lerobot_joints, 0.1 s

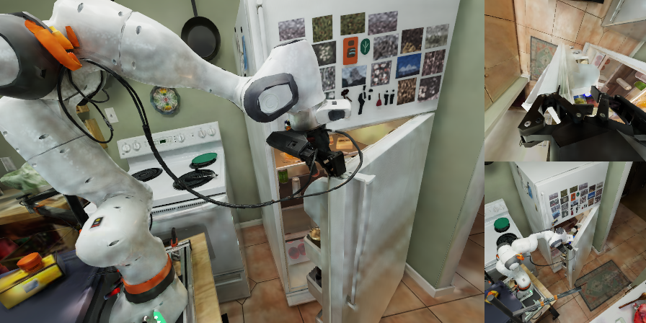R joints -3 -16 -6 -134 3 135 -13, 522 -73 172, 25 1 -97, -4 100 0, 76. Camera 200 -450 439, 23 90 -36, 94 -31 -16
{"j1.pos": -2.8, "j2.pos": -15.7, "j3.pos": -6.3, "j4.pos": -134.3, "j5.pos": 2.5, "j6.pos": 134.7, "j7.pos": -13.4, "grip.pos": 86}

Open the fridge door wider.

{"j1.pos": -3.1, "j2.pos": -13.3, "j3.pos": -8.3, "j4.pos": -131.4, "j5.pos": 3.7, "j6.pos": 134.6, "j7.pos": -17.2, "grip.pos": 86}
